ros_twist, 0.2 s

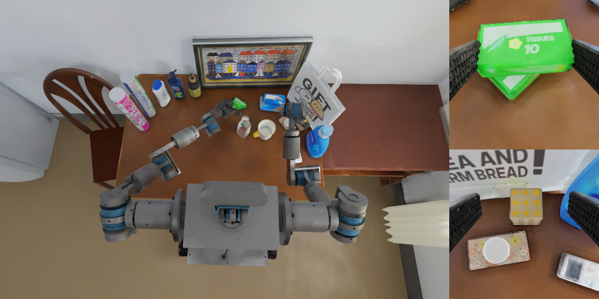R 545 -400 144, 27 -50 -82, -88 -48 0, 79. L 681 -47 33, 55 -49 -68, -67 -75 -1, 78. Camera -37 13 1406, 30 1 -95, 2 -100 -1

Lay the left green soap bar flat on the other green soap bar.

right_twist: {linear: {x: 0.000, y: 0.000, z: 0.000}, angular: {x: 0.00, y: 0.00, z: 0.00}}
right_gripper: {position: 0.080}
left_twist: {linear: {x: -0.002, y: -0.003, z: -0.006}, angular: {x: 0.02, y: -0.01, z: -0.05}}
left_gripper: {position: 0.093}
